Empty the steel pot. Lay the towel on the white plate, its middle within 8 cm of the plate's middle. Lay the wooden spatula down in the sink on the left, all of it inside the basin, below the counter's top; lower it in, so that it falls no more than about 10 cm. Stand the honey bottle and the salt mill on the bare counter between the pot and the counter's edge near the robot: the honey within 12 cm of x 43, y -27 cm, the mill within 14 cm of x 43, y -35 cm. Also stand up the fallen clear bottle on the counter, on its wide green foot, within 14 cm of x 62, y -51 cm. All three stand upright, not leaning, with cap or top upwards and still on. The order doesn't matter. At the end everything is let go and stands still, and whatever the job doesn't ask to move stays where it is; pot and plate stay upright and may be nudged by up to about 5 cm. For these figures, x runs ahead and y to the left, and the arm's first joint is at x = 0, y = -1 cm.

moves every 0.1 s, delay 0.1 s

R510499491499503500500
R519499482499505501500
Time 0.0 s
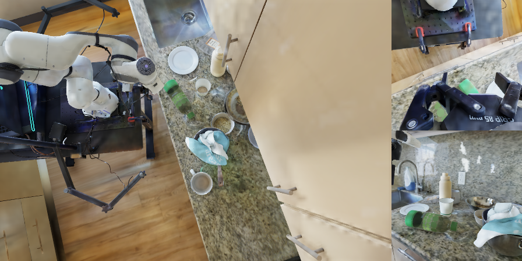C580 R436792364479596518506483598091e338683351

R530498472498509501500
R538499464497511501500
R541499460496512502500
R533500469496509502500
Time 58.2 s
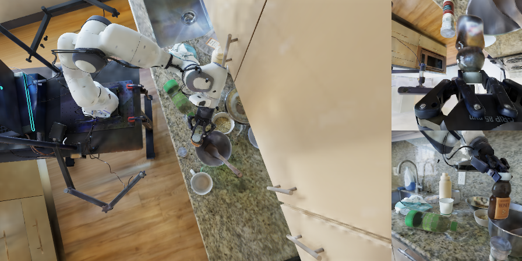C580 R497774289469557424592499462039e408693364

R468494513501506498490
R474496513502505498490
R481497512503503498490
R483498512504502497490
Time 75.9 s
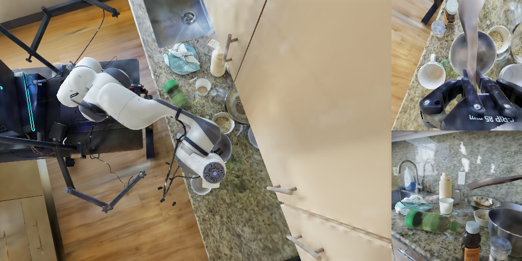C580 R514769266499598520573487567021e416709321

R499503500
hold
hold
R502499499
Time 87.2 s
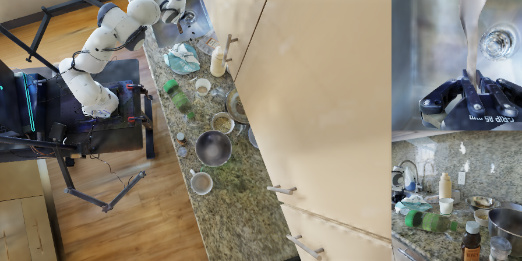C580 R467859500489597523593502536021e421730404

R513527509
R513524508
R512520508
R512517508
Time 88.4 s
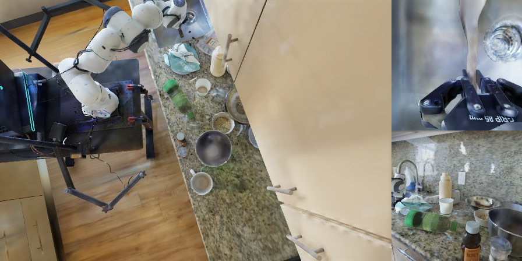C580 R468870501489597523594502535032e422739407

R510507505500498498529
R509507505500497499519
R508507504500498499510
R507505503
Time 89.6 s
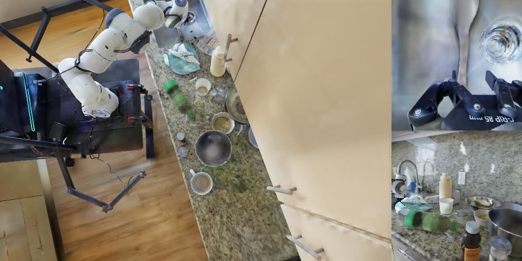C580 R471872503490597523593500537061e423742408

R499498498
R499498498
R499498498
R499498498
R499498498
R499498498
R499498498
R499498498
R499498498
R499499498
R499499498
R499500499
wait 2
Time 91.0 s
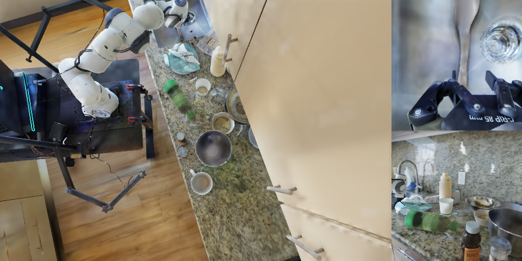C580 R471872503490597523593501537061e423741408

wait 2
R500487501
R499474501
R498453501
R496435500
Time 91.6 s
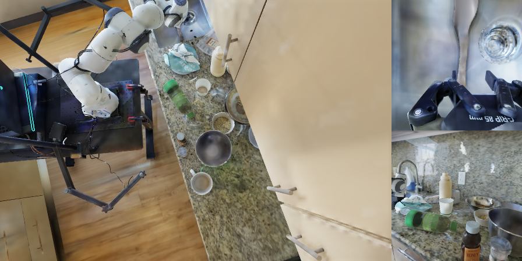C580 R472867503491597523593500537061e422737407

R495423498
R493418497
R492418495
R491420494
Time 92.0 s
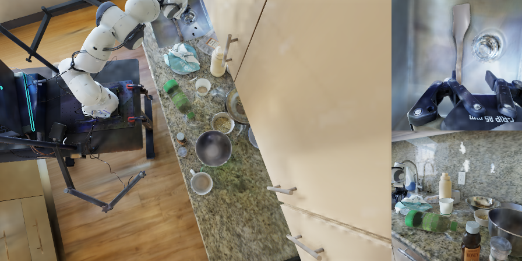C580 R472844504491597523593499538061e418724403

R492423488
R493425484500500501500
R495430472
R497433464501499502500
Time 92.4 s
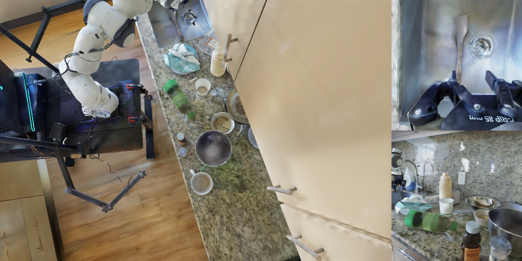C580 R472820500491597522593500537061e412710396

R498443451502498502500
R500451442503497502500
R500465442503497501500
R499476446503497500500
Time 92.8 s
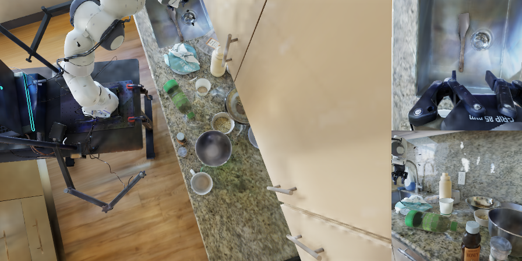C580 R473804483489597523593501538061e406698386

R498483452503496500500
R497489469502497500500
R498491471502497500500
R500491470503497500500
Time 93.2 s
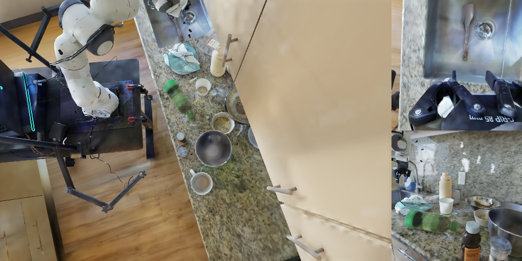C580 R474801469488597523592502539061e400692378

R502491464503496500500
R503491472503497500500
R504490469503497500500
R505490468503497499500
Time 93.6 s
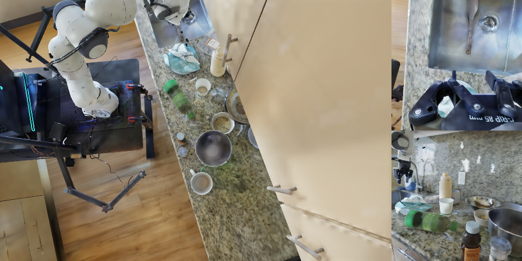C580 R474800457487596524591503541061e397689374

R506489463503496499500
R505490472503497499500
R506490470503497499500
R506490469503497499500
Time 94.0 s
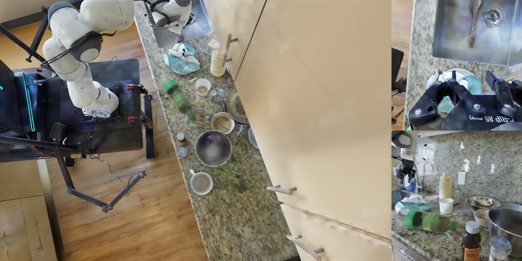C580 R475799446486596525591503542061e393686370

R507490464503496499500
R507490472503497499500
R508490471503497499500
R508491469503497499500
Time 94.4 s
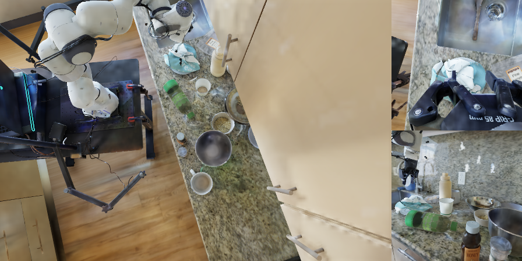C580 R476798434485596525590503543061e390684367

R509491464503496499500
R509492473503497499500
R509492472503497499500
R510493470503497499500
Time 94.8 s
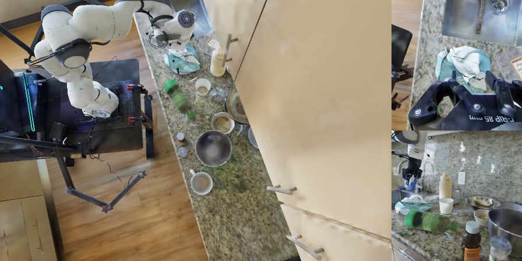C580 R477798422484595526589503545061e388683364

R511493465503496498500
R511493473503497498500
R511494471503497498500
R511494470503497499500
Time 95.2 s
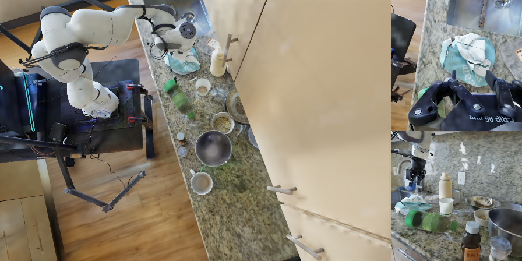C580 R479798410483595526589503546061e386682362

R512495464503496499500
R512495473503497498500
R513496471503497498500
R513497469503497498500
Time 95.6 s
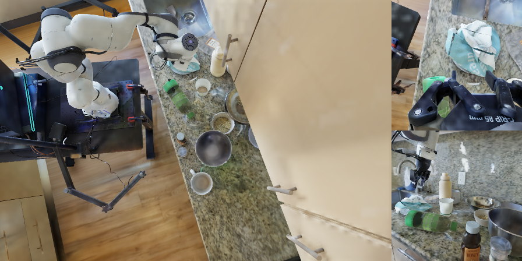C580 R480799399482595527588503547061e386682360

R514497464503496498500
R514497472502497498500
R515498470502497498500
R516499468502497499500
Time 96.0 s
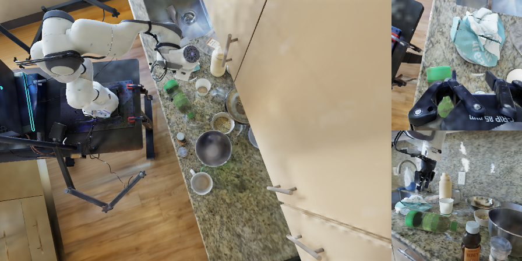C580 R481799388482594529588502548061e386682358

R517501462502496499500
R517501469501496499500
R519503467501496499500
R522506465500496499500
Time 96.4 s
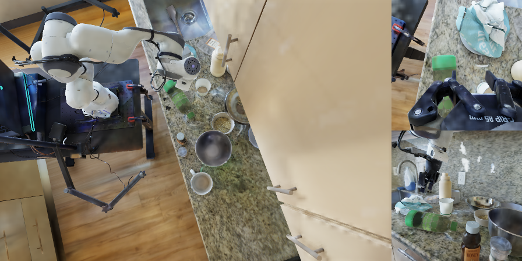C580 R481800377482593531587501549061e387682356

R524508460500495499500
R524507467500496499500
R525508464500496499500
R526508461499495499500
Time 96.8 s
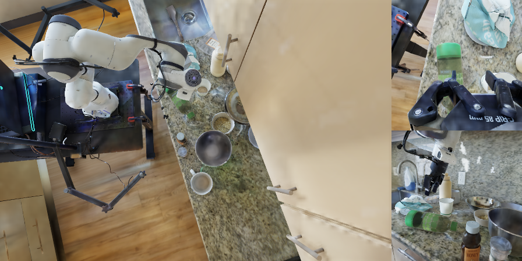C580 R483802366482593532587500549061e389683353

R527509456499495500500
R526507464499495500500
R526509462499495500500
R527510460499495500500
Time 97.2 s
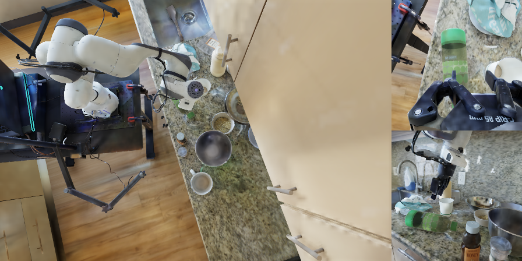C580 R485804355481593532586500551061e392684351

R527511455499495500500
R526509462499496500500
R526510463499496500500
R525509465499495500500
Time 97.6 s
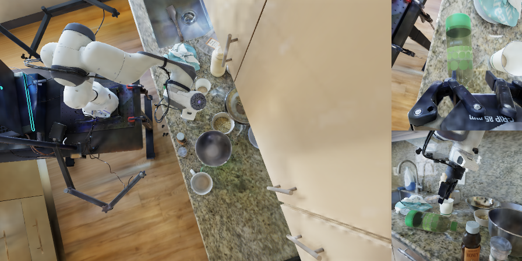C580 R487806344480592533586500551061e397686348

R524509467499495500500
R524508469499495499500
R523508472499496499500
R521506479498496500500
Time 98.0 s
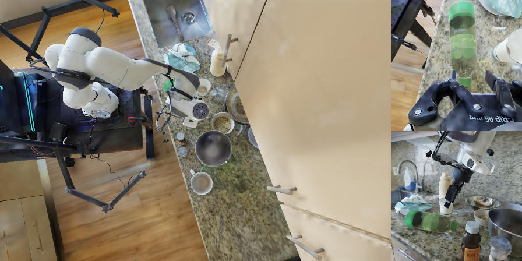C580 R489808336480592533585499552061e400688346

R520506482498496500500
R520505484498496500500
R519505484498496500500
R519505483498496500500
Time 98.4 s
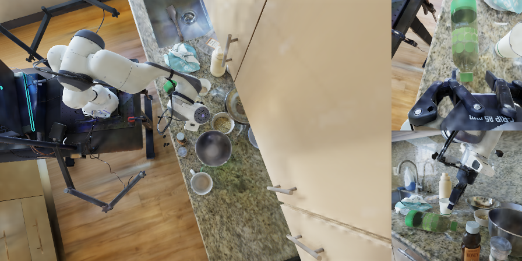C580 R489808334480592533585500553061e402689345

R518505482498496500500
R518506482498496499500
R518505485498496499500
R517505488498496500500
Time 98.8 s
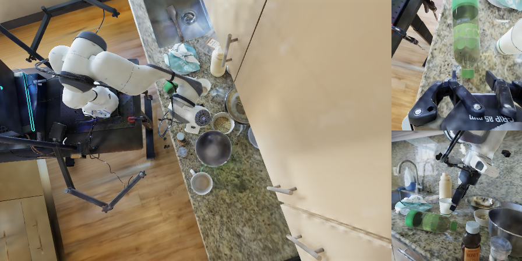C580 R490809331480592533585500553061e403690344

R517504491498496500500
R517504492498496500500
R517503492498496499500
R516503492498497499500
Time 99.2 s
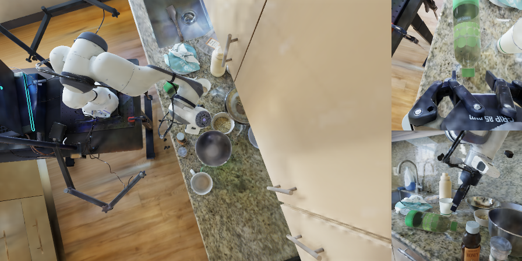C580 R490809330479592533584500554061e404691344

R515503493498497499500
R513501495
R510499498
R506497500
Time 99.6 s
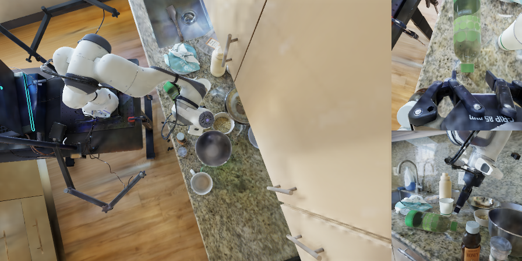C580 R494811328479593531583500556061e406692343

R502497501
R499497501
R498498500
R497499500
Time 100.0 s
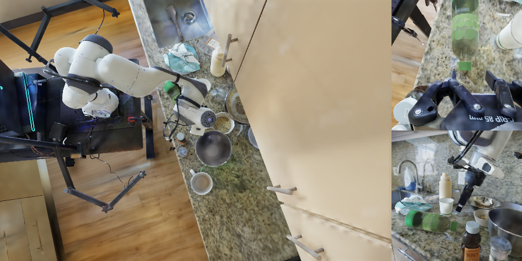C580 R495810328479593531583500556061e407693343

R497499500
R497499500
R497499501
R498499501
R498499501
R498499501
R498499501
R497509502
R497520502
R498534503
R501546502
R504542501
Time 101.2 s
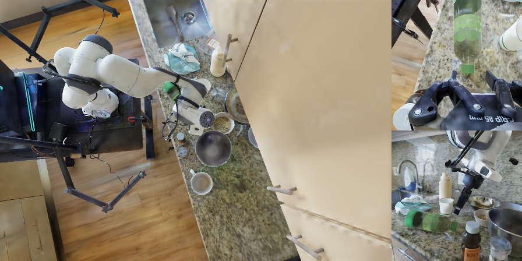C580 R492815329477592531583501556061e408693343

R506539502
R507534502
R507529504
R507527505501501497500
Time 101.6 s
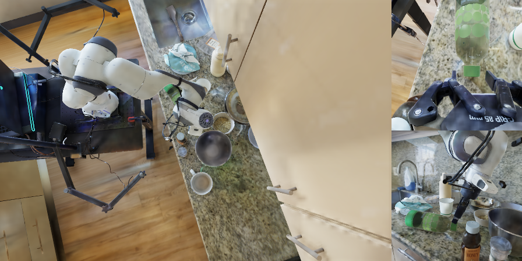C580 R491825330476592530582503557061e411696343

R506526506501502497500
R506526506501502497500
R505526506501502497500
R505526506
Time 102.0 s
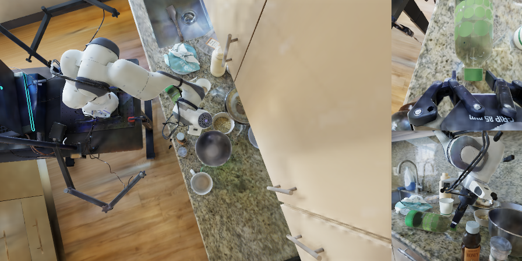C580 R490830331477592530583502556061e413697343

R506520505
R508515503
R509511502
R509509501
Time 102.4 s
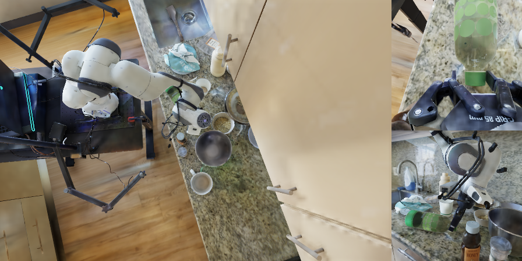C580 R489833332477592531583502556061e414698342

R509508501501501497460
R509508501501501498460
R507508500500501498460
R505506500500500499460
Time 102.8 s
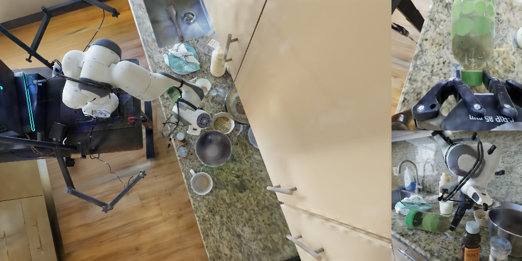C580 R490834333479592532583500556041e414698342

R504504500500500500460
R504504499499500500460
R504504499499500500460
R503504499
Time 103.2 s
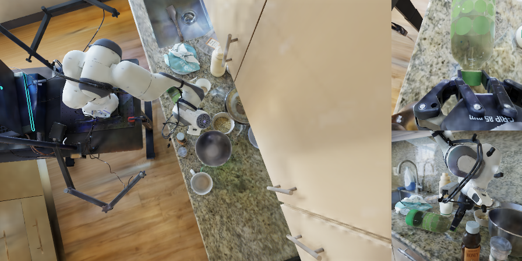C580 R491834333479592532583500556041e415699342

R503503499
R502503499
hold
R499488500496500497490
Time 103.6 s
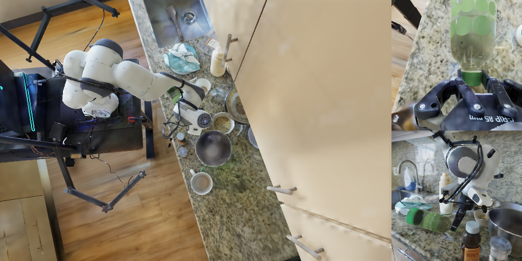C580 R492835333479593531583500556041e415699343

R498474501492500495490
R496455502486500491490
R490437504482501489490
R484422505479501488490
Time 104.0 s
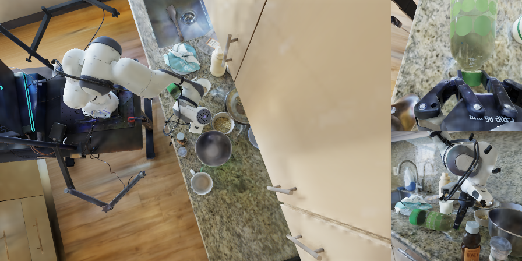C580 R496831332486597521583499556041e411696346

R479433505485501491490
R476431503485501490490
R478432496483502489490
R481428490480502487490
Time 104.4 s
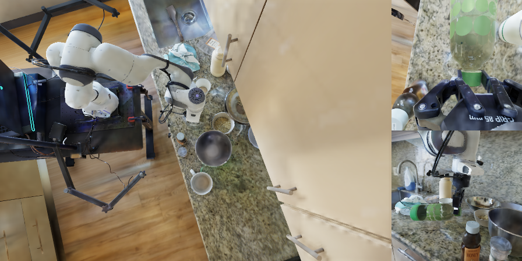C580 R497813333497600504582500557041e397687351

R485423488479502486490
R487421486478502485490
R489421483478502485490
R491423481477502484490
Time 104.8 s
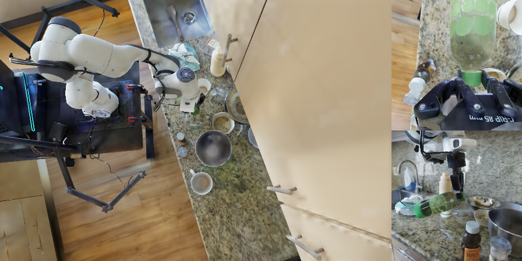C580 R499793329511598482583501556041e383682352

R493424480477502484490
R494425479477502484490
R494425477477502484490
R493425474476503484490
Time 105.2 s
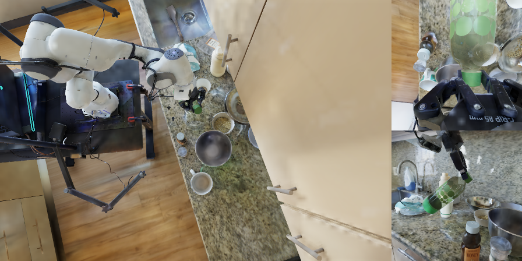C580 R502773325527588462582500557041e372679353

R492425472476503484490
R492425471475504485490
R490435474479504487490
R489444477482504490490
